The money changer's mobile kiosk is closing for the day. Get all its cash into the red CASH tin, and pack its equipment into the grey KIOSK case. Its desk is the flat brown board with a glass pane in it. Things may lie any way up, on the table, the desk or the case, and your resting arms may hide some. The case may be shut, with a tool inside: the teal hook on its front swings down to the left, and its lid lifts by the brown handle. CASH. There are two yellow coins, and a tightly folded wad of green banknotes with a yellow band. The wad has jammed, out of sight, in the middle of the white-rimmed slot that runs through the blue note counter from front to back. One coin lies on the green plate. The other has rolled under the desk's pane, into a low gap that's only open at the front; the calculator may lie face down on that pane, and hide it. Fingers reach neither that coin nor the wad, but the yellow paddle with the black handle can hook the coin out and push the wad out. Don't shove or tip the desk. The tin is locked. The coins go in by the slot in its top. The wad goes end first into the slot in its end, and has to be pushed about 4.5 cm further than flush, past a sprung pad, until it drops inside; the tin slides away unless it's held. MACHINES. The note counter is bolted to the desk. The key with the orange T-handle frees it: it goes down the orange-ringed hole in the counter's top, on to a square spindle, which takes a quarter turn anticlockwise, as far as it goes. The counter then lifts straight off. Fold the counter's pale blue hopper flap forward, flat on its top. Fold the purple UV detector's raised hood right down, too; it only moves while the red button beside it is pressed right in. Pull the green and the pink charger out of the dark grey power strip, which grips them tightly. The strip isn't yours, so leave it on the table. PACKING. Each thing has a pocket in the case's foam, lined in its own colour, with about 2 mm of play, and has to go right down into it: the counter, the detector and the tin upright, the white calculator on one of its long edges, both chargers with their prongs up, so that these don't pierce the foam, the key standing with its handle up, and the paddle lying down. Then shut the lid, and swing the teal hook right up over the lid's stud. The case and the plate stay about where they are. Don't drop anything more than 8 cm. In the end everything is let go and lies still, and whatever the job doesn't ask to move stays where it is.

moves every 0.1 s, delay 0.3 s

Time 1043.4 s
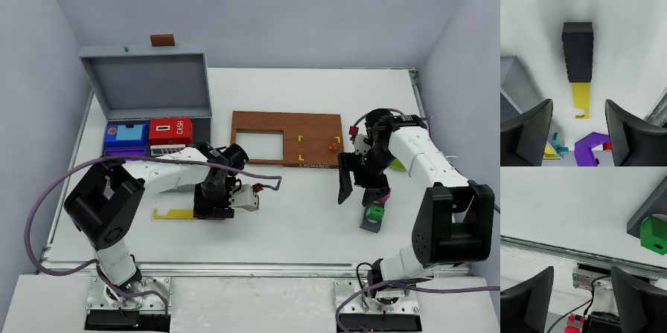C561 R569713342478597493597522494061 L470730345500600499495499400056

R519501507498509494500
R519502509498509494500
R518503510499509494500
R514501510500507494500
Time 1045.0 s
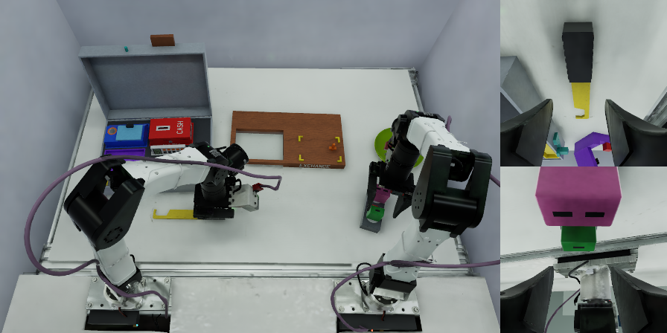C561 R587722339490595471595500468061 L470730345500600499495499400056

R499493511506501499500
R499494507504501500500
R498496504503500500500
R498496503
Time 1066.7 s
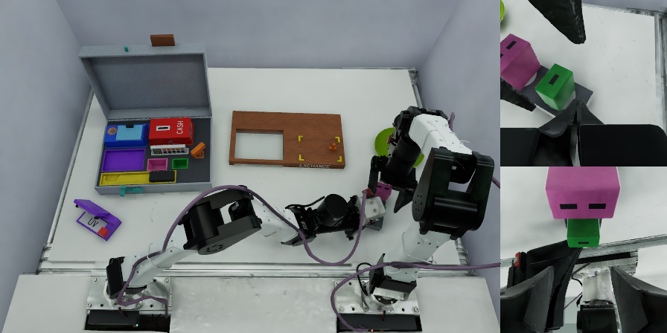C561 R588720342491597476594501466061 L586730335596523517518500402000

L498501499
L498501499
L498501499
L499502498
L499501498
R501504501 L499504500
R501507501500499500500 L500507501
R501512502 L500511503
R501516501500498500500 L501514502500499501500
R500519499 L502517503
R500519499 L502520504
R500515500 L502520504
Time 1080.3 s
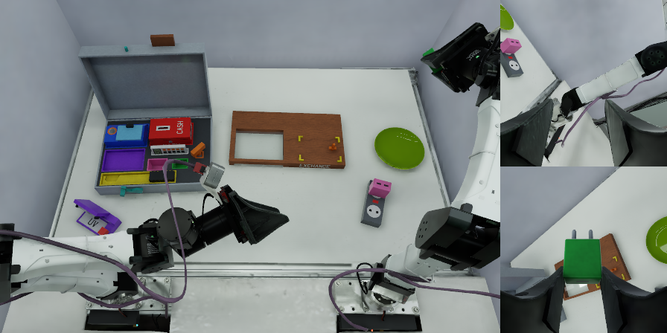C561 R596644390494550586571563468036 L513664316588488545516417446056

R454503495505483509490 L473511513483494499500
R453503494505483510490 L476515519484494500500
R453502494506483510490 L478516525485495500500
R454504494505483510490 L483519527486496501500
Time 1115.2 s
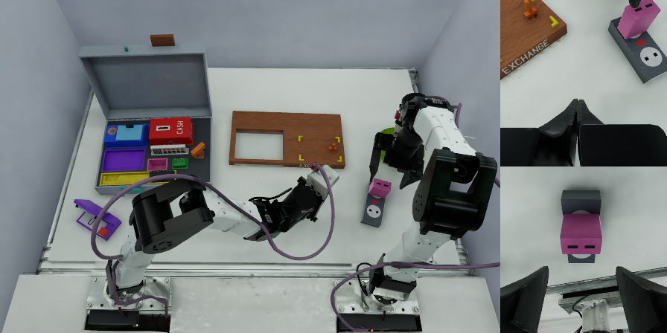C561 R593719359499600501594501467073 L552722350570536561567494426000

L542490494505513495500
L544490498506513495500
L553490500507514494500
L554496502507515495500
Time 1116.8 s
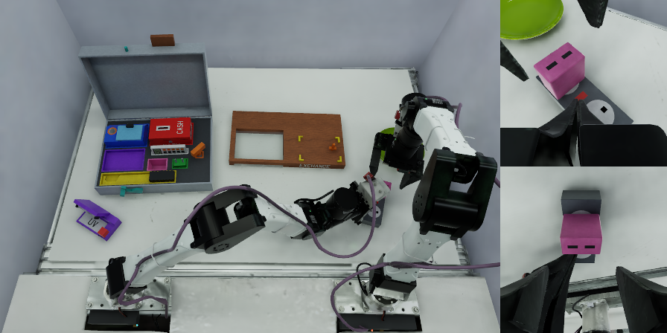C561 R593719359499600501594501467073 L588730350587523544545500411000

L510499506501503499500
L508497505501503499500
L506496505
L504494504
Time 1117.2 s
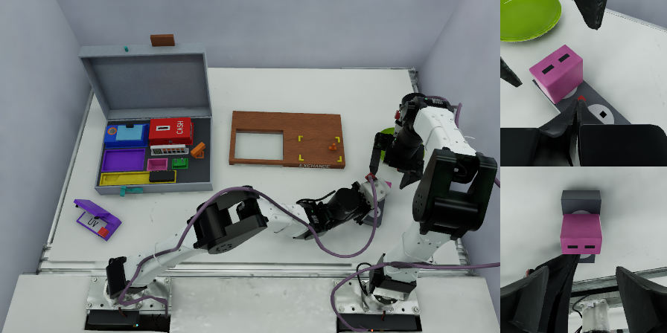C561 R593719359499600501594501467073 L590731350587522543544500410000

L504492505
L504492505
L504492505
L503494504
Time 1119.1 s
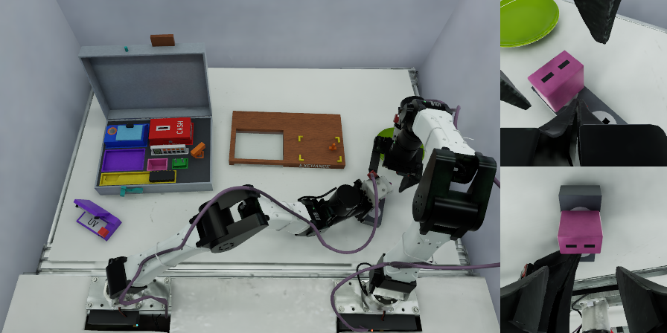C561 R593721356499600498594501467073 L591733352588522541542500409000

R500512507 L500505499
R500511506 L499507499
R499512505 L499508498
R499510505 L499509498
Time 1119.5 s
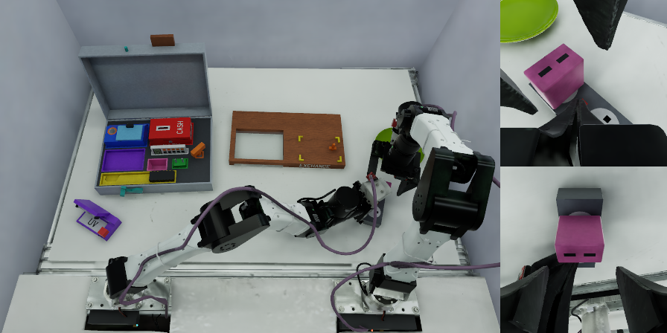C561 R593724357499600499594501467073 L591734352589521541542500409000

R499510505 L499509498
R499511505 L498509498
R499510504 L498509498
R499507504 L498509498
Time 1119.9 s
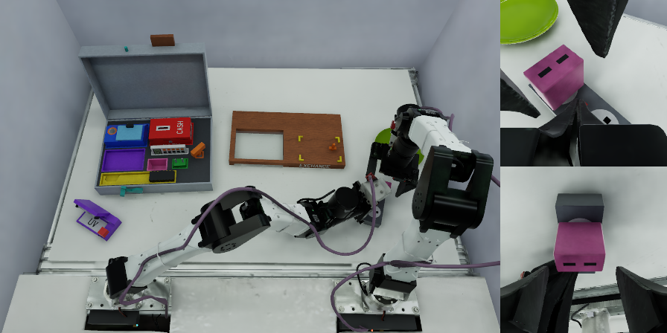C561 R593727357499600499594501467073 L591734352589520541542500409000

R499504505 L498509498
R499503505 L498509498
R499503504 L497508499
R499503504 L497508499
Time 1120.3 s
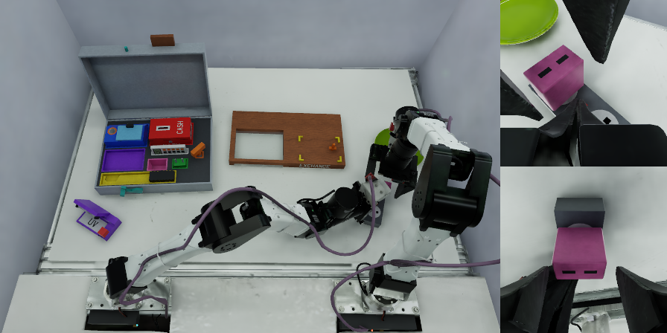C561 R593729357499600499594501467073 L592734352589519541542500409000

R499502503 L497508500499499503500
R499501502500499500462 L497508499
R499500502500500500462 L497508499
R499500501500500500472 L497508499
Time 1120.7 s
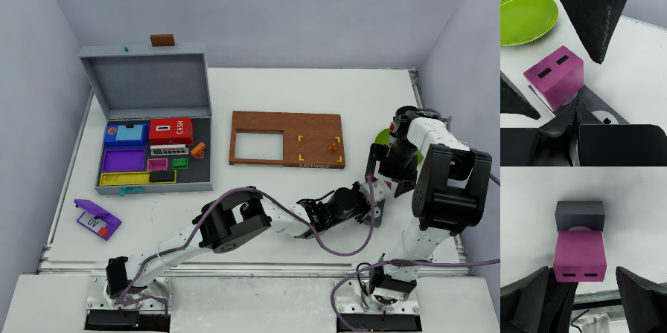C561 R593729357499600500594501467073 L592734352589519541542500409000

R500500501500500500488 L497508499
R500499501500500500488 L497508500
R500499501500500500488 L497508500
L497508500
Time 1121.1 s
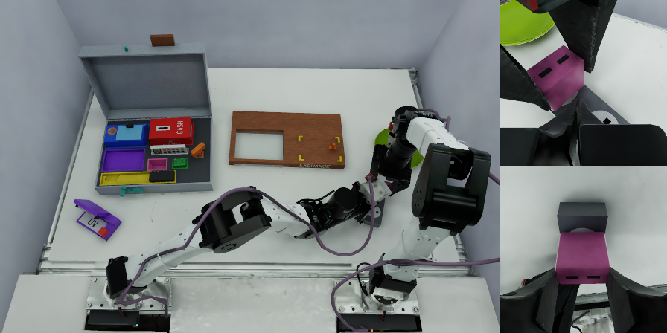C561 R593729358499600500595501468048 L592734352589519541542500409000

L497507500
L497507500
L497507500
L497507500
L497507499
L497507499
L497506500
L498505500
L498505500
L498505500
L498505500
L498505500
L498505500
L498505500
L498504500
L498504500
L498504499
R500499498 L498505497
R499499496 L497505494
R498497494 L496506492
R498495492 L496508490
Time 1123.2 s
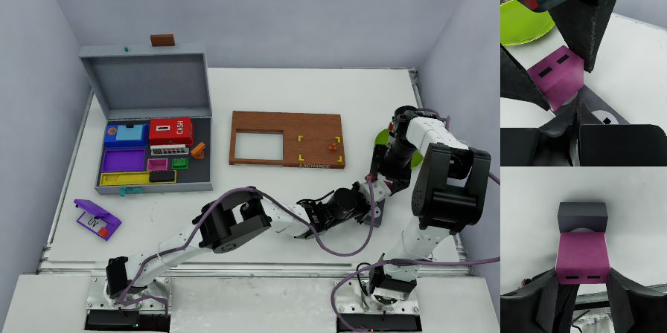C561 R593729358499600500595501468048 L592734352589518542542500409000

R498492491 L498510491
R498489492 L499512492
R498485493 L500513492498502502500
R498482493 L500515492498502502500
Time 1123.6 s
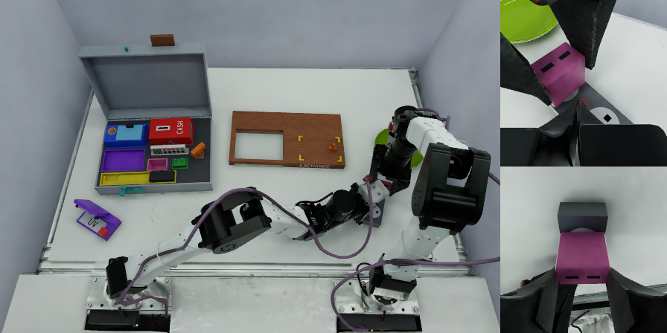C561 R592729358499600500595501468048 L590734352588517544544500410000

R498478493 L501515491498502502500
R498474493 L501515492498503502500
R499470493 L501515492498503502500
R499468493 L501515492498503502500
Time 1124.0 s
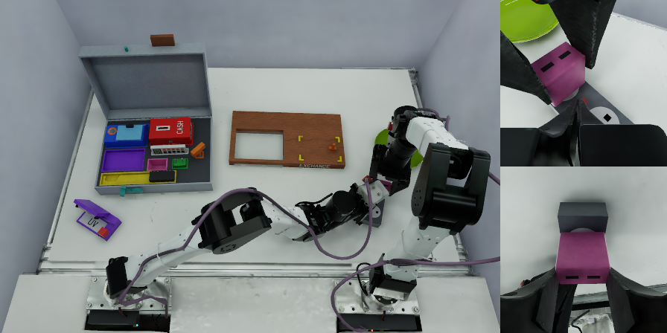C561 R592729358499600500595501468048 L590734352588517544545500411000

R499469493 L501515492498503503500
R499472493 L501515492498503502500
R499479492 L501514492498503502500
R498485490 L501514492498503502500
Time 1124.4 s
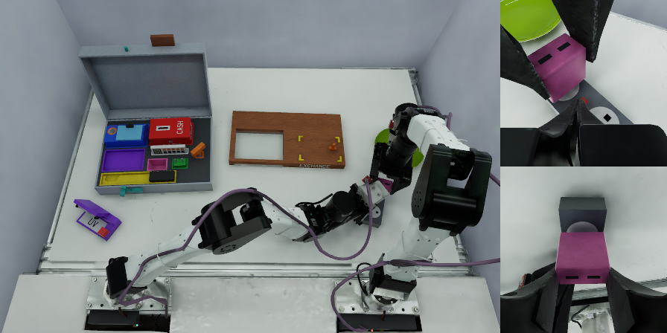C561 R592724358499600500595501468048 L590734351588517544545500411000

R499486492 L501514492498503502500
R499487493 L501514492498503502500
R499489494 L501514492498503502500
R499491494 L501514492498503502500
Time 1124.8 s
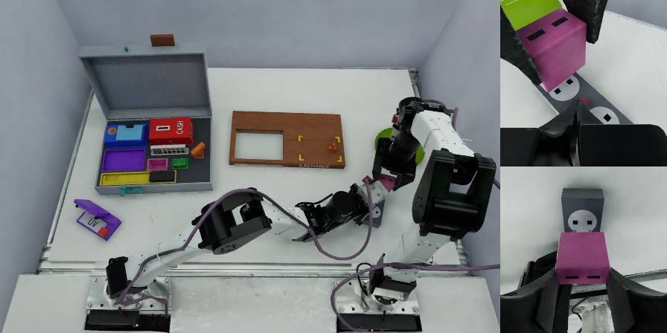C561 R592720357499600500595501468048 L590734351588517544545500411000

R499492495 L501514492498503502500
R500492495 L501514492498503502500
R500493496 L501514492498503502500
R500495497 L501514492498503502500
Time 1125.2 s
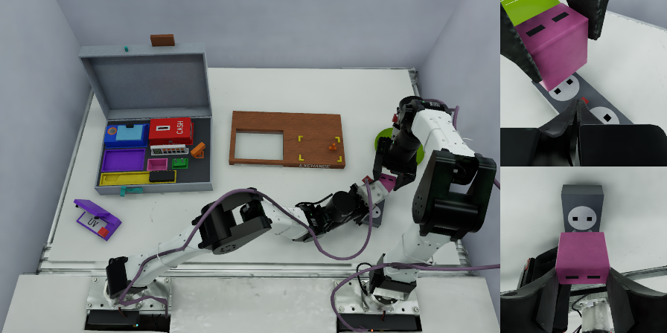C561 R592719357499600499595501468048 L590734351588517544545500411000

R500499498 L501514492498503502500
R500502499 L501514492498503502500
R500502500 L501514492498503502500
R500502500 L501515492498503502500
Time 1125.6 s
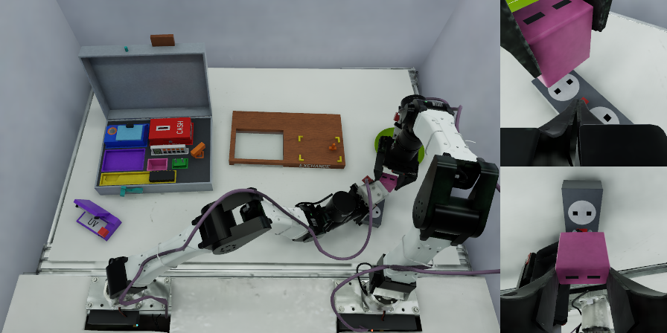C561 R592717356499600501595501468048 L590734351588517545545500411000

R500502500 L501514492498503502500
L501514492498503502500
L501514492498503502500
L501514492498503502500
L501514492498503502500
L501514492498503502500
L501510492498503502500
L501506492498503502500
L501499492498503502500
L501493492498503502500
L496483489498503502500
L491473487498503502500
L481466489496503500500
L475459492495502496500
L480456495495502492500
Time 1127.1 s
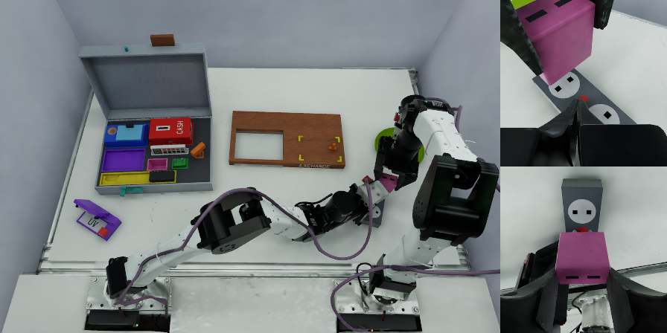C561 R592717356499600501595501468048 L588734351587521544545501411000

R500494500 L480450504493501486540
R500494499 L503427510498502477540
R500494500 L509428511500502477540
R500494500 L520428511503502477530
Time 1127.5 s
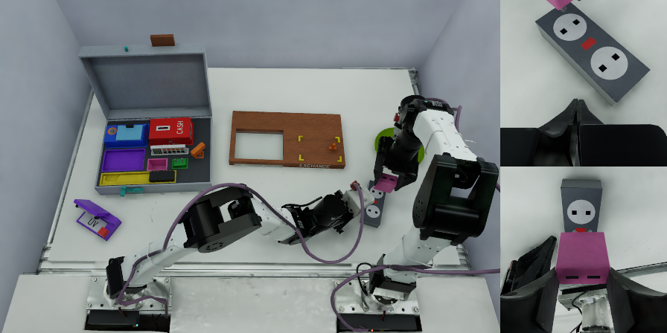C561 R592717356499600500595501468048 L574741346583537542546499411007

R500494501 L524428508505502478527
R500494501 L524429507505502478516
R500494501 L523429508506502479500
R500495501 L523430508506502479500
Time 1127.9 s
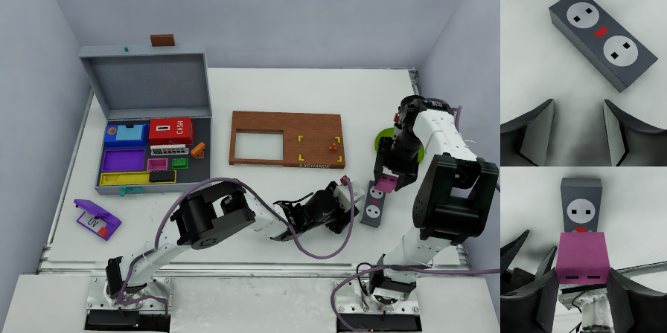C561 R592717356499600500595501468048 L571740347583538541547494412067

R499490501 L508429512502501477500
R499485500 L493433516498499476500
R491482502501499504490 L477445518493498477500
R482482504502499508490 L469459519490498479500
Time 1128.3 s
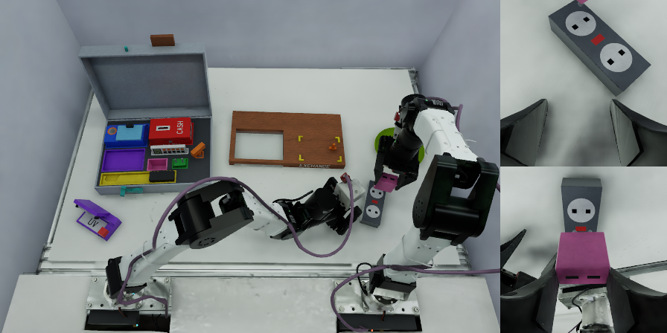C561 R592716356499600500595501468048 L572734348585535540545491411068

R475483504502499511490 L468468516489499480500
R478487502501499509490 L483472508493500483500
R472490504502499511490 L484469507494501482500
R466493506502498514490 L482466507494501481500
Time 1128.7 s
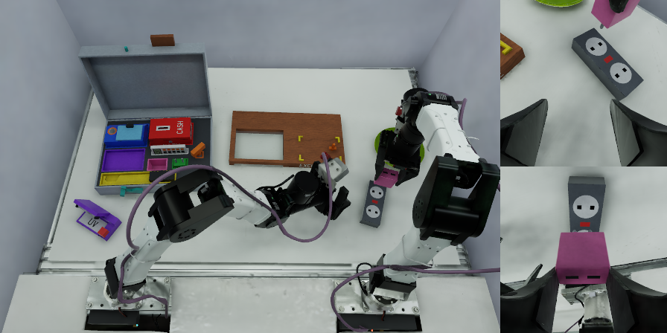C561 R589711358495600502595505468048 L560725354587529541548475416068

R458493509503498517490 L472466509491501481500
R467494508503499514490 L480467511495500483500
R465495509503499515490 L480465513495500482500
R464496511503499516490 L480467510495501482500
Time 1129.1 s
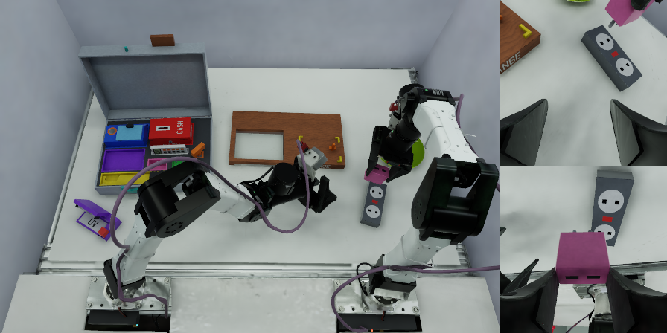C561 R582709359485599503594516470048 L551723357588528538547461421068

R457495513504499519490 L471470508492501482500
R465496512503499515490 L480472509495501485500
R464496514504499516490 L479469511495500484500
R463496516505499517490 L479469509495501484500
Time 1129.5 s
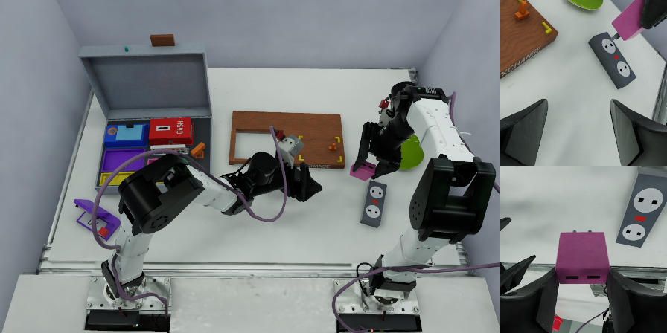C561 R572707361472596504592528471048 L541719361589526538546447428068

R457495518506499520490 L470471508493501483500
R465495516505499516490 L478474508496501486500
R463495516505499517490 L477472510496501485500
R461495516505498518490 L477472508496502485500
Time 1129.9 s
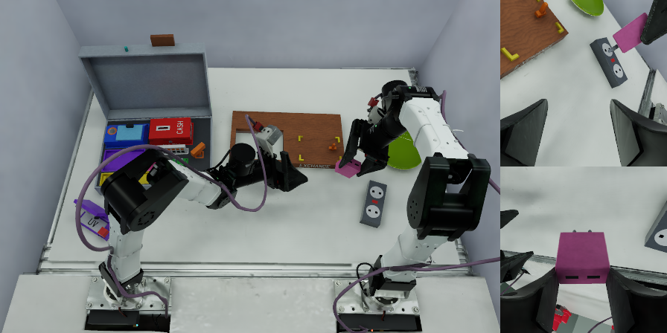C561 R563706363460591506587540472048 L531715365590523538543435437068

R455494518506498521490 L469473508494502484500
R464495515505498517490 L477475509497501487500
R463494514505499518490 L477474509497501487500
R461494514505499519490 L477474507496502487500
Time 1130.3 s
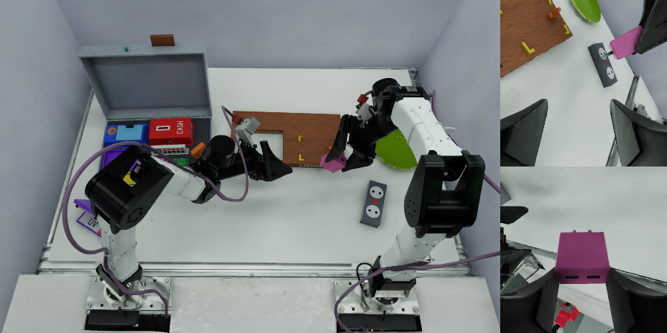C561 R554705367448585508582552474048 L521711369590520538539425447068

R455494515505498521490 L468475508494502486500
R463497511504498518490 L474479508497501488500
R463497511504498519490 L475479507497502488500
R462495512504498520490 L475479505496503488500
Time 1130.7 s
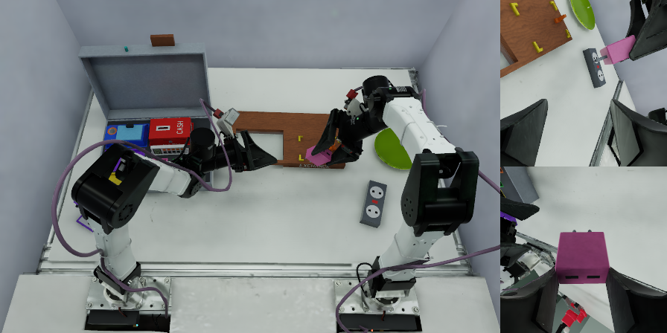C561 R544703370438577512574563477048 L511707373591517539534416458068

R456493514505497522490 L468477507494503487500
R463494511505497518490 L474479508497502490500
R463493511505497519490 L474480507497502490500
R463492512505498520490 L475480505496503490500
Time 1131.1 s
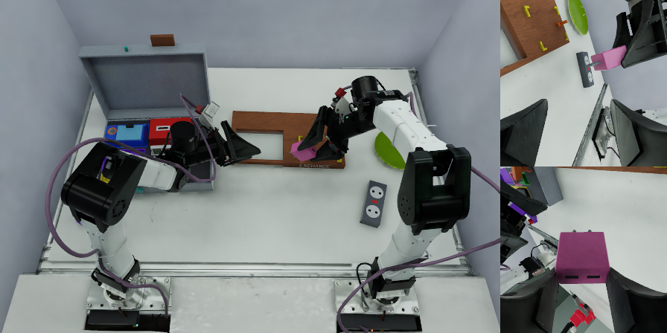C561 R535702373428568513565573479048 L501704377591514539527409470068

R457491514506497523490 L468480507494503489500
R465492510505497519490 L474482508497502491500
R464490510506496519490 L474481508497502491500
R463487512507496520490 L474480508496503490500
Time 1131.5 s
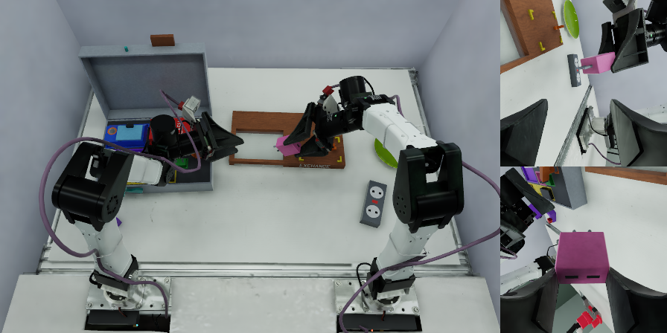C561 R525702376419558514555581481048 L491701381591511540520404481068

R457487513508496523490 L467478512495502489500
R466490508506496519490 L474480512498501492500
R464487508507496520490 L477483511498502493500
R461483511509496522490 L479486508497503493500
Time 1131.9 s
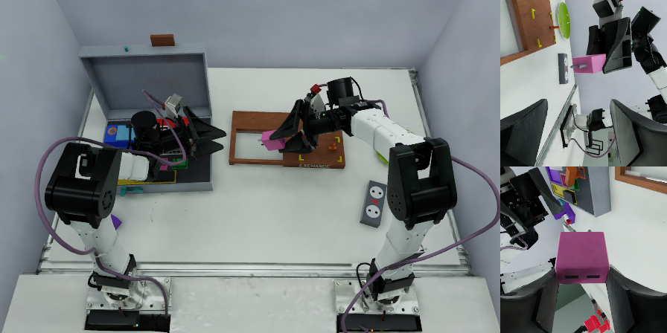C561 R515701380412545515543589484048 L480698384591508540512401494068

R460482511510496522490 L478487509497503493500
R457484509509495523490 L482493509499502495500
R461482508509495522490 L493498506501503498500
R465480508510496521490 L502502503503503499500
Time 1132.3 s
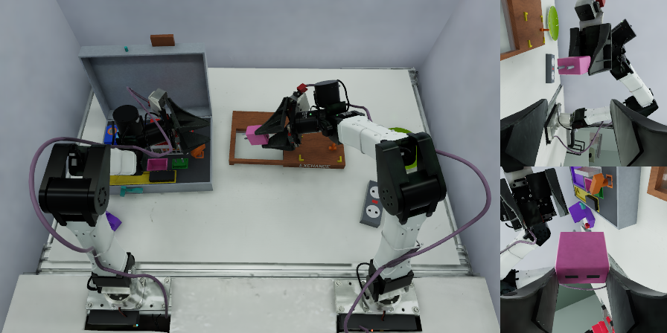C561 R504700384406531516529595486048 L472692387591505541505400502068

R471479506511496519490 L503503503505503500500
R476475505512497517490 L503504503505502500500
R480473505513497515490 L503504504505502500500
R484474504513497514490 L502503504505501500500
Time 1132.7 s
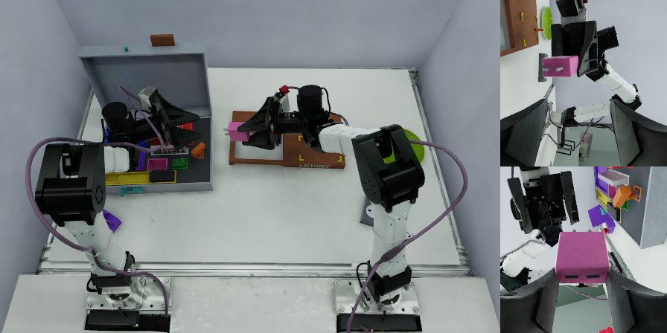C561 R493701386403517514515598485048 L469691387591504541502400505068

R486477502512498512490 L502499503505501501500
R488482501510498510490 L502496501505501501500
R488484500510498509490 L502496500504501501500
R488484501510499509490 L502498499503500500500
